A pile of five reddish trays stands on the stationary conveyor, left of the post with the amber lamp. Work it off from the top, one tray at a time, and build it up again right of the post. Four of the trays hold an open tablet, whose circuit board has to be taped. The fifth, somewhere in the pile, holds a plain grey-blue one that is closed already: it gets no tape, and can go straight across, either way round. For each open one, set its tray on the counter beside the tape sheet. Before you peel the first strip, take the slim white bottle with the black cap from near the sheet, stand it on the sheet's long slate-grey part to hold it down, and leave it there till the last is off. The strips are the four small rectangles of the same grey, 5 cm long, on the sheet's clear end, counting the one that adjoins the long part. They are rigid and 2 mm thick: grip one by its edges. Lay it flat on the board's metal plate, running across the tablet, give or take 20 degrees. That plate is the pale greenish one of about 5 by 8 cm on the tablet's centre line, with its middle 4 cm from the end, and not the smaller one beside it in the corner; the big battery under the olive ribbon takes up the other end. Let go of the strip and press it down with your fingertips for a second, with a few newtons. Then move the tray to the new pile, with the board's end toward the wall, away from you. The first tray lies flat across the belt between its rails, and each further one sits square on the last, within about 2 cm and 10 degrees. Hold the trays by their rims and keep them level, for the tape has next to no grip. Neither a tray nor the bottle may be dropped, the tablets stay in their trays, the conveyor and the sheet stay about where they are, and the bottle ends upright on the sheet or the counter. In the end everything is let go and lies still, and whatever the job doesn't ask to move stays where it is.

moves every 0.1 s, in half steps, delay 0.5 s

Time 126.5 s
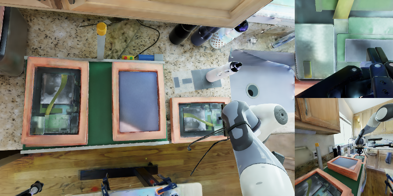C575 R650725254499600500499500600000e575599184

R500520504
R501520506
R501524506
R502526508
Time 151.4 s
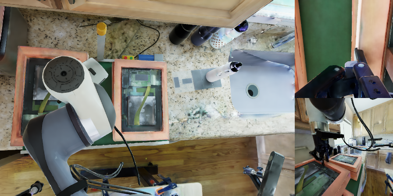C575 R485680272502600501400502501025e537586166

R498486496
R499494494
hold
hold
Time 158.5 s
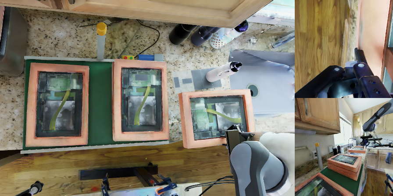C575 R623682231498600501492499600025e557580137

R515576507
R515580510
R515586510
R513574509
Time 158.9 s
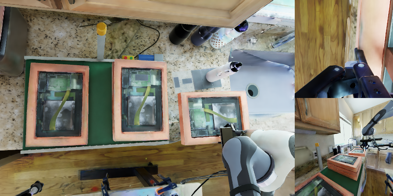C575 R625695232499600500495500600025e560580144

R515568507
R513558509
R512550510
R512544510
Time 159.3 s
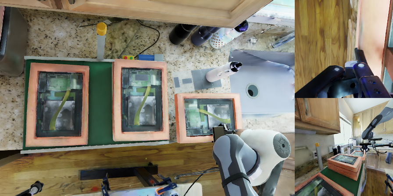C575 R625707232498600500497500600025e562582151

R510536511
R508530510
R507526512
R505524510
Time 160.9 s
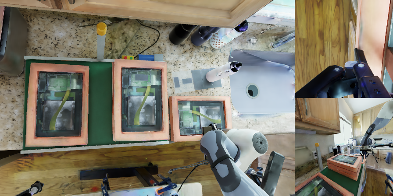C575 R627726232499600499498501600025e567586164

hold
hold
hold
hold
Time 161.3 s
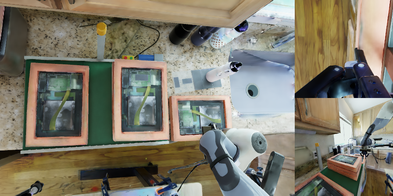C575 R627726232500600500497500600025e567586165

R501500498500500500514
R501500498500500500511
R501500498500500500511
hold
R497504493
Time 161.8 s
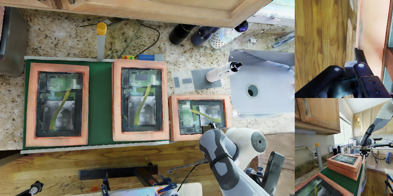C575 R627726233500600500497500600025e567586165

R495506492
R495506492
R495506492
R495504492
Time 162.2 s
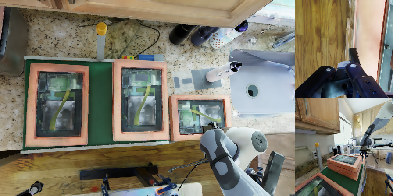C575 R628726234500600500497500600036e567586165

R496502495
R496500495
R497480498
R498460499
R498440499
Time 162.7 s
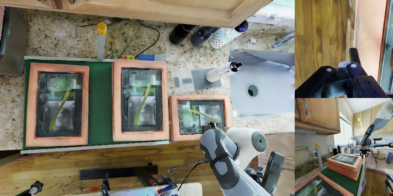C575 R628726233500600500497500600035e567587166

R498422499
R498432496500452500500
R499450494498412499500
R501468491498416496500
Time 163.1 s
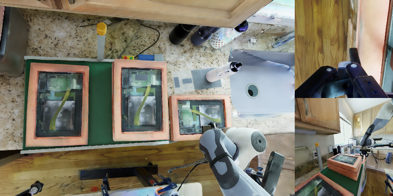C575 R627726233500600500497500600035e567586165

R504482490498398496500
R505488489498384496500
R503488488497404498500
R502488489497392498500
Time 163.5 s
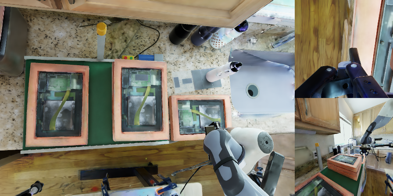C575 R627720234499600501486499599035e566585161

R500488493497382498500
R499488494497404498500
R500486496498394496500
R500486496498384496500
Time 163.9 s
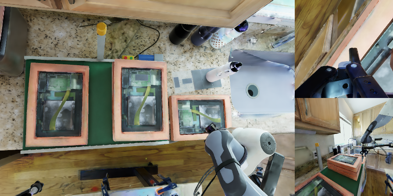C575 R627718234499600501443498582035e565584160

R502486494497406498500
R504486493497396498500
R504486493497384498500
R503486495498404496500
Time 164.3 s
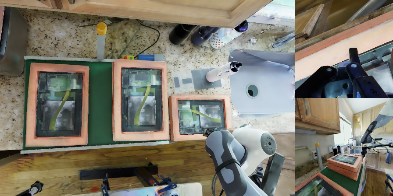C575 R627718233499600501406499534035e565584160

R498484511497434498500
R490484527497458498500
R478484553497462498506
R473488573497460498506
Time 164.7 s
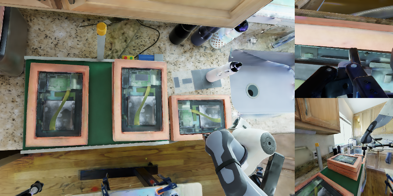C575 R627718233499600501402499480035e565584160

R477492566495466497506
R477498573495464497505
R478502579495462497505
R482502574495464497505
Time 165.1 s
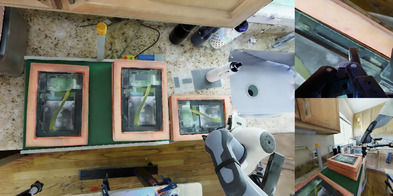C575 R625718235499600502415500447036e565584160

R478500579494462498505
R475500584494460498500
R479500577495464497500
R479500581495464497505
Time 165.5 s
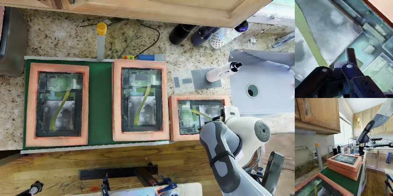C575 R620716245499600502427501432044e565585163

R477500585495460497500
R480500575495464497500
R480500580495462497505
R479500584495460497500
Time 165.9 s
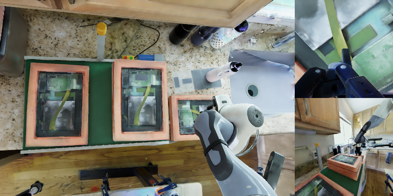C575 R615717255499600502439501421051e565587168

R482500576495464497500
R481500583495462497500
R479500584496460495500
R484500577496464495500
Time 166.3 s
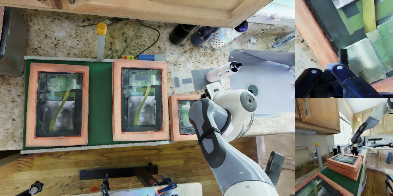C575 R609717268499600502457501410056e565591175

R481500583496462495509
R478500586494460494509
R483498579496464495508
R483518579496466495500
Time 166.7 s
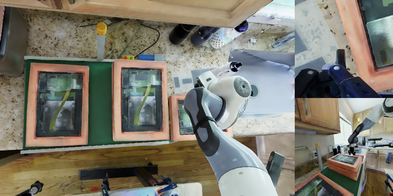C575 R604717279498600502475502403060e566594181

R487536577496468495500
R490544567496470495500
R499554549496480495500
R506554532495488497500
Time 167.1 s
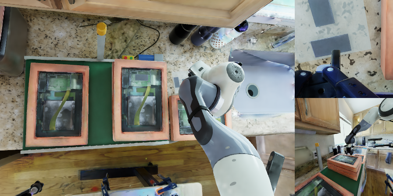C575 R599717290498600502494502400069e566599187

R511546519496494495500
R514536516498496496500
R512528515
R512520515
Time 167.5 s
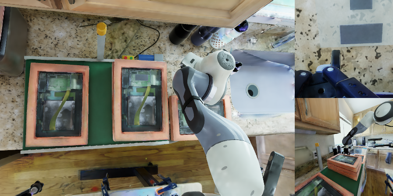C575 R594721299498600502510502401069e567606194

R512516515
R512514515
R510516514
R511516512
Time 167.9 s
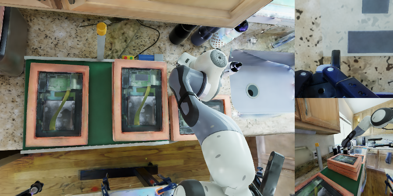C575 R594730301498600499513500401069e568611198

R511514512
R511508512
R511504512
R510500514
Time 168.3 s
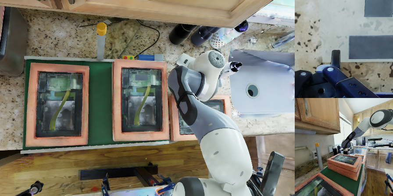C575 R594732301498600499513499401069e568612199

R510498514
R510498514
R511500512
R510500511
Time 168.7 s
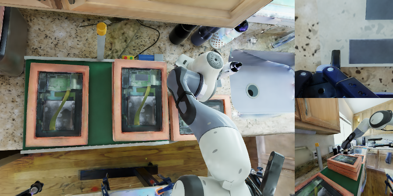C575 R594735301498600499513499401069e568613200

R507502507
R505500503
R502500501
hold
hold
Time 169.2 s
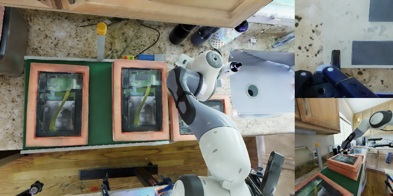C575 R595735302499600499515499401069e568614200

hold
hold
hold
hold
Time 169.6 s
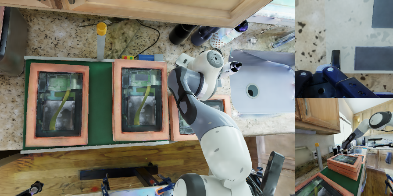C575 R596735303500600500515500401069e570615201

R500500493500500500507
R500500486500498500507
R499500483500498500507
R499502483
R500502486
R500500486
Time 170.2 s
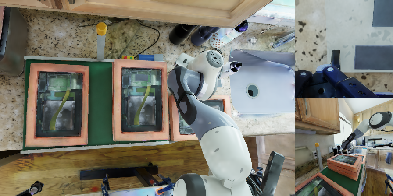C575 R595735303500600500514500401069e569615201

R500498486
R500498486
R500498486
R500498486
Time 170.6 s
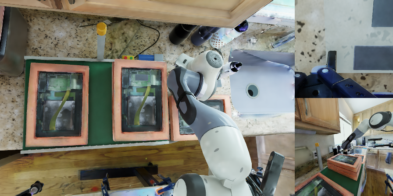C575 R595735303500600500514500401076e569615201

R500498486
R500498486
R500498488
R500498493
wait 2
R498498503
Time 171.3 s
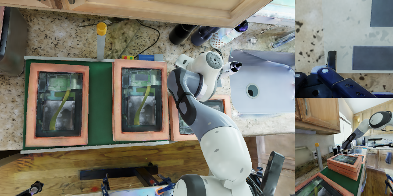C575 R595735302500600500514500401076e569614200

R500498504
R500498504
R500498504
R500498504
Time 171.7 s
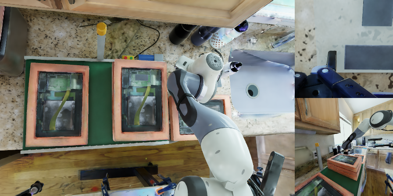C575 R596735300500600500515500401076e569613200

R500498504
R500498504
R500500504
R500500504500500500460
R500500504500500500460
R500500504500500500460
R499508497498500499460
R499510497498500499460
R499510497498500499460
R499510497498500499460
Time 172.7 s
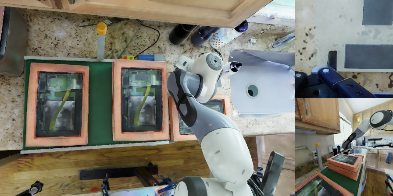C575 R595735301500600500515500401066e569613200

R499510497
R499510497
R499510497
R499510497
